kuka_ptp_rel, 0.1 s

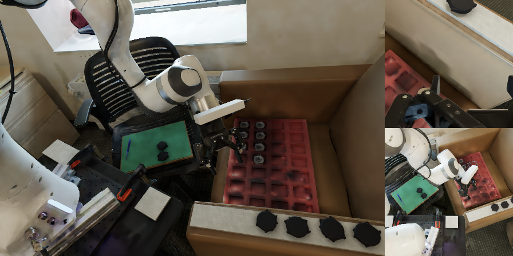R joints 16 53 -41 -128 -23 151 -56, 338 -348 -22, -45 -58 -68, -84 54 10, 85. Camera 21 -546 545, 52 48 -71, 52 -83 -19

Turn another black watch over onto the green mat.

PTP_REL {A1 1.00, A2 1.28, A3 -0.95, A4 0.12, A5 -0.44, A6 -0.32, A7 1.07}
GRIP(84.7)
